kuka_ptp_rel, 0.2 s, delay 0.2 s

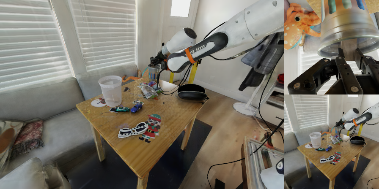R joints 7 22 -23 -105 0 175 20, 784 -208 129, 72 -29 -64, 45 89 10, 24. Camera 384 514 376, 48 -70 -52, -82 -57 1

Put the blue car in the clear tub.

PTP_REL {A1 0.16, A2 -0.04, A3 -0.15, A4 -0.07, A5 -0.11, A6 0.05, A7 0.12}
GRIP(39.3)
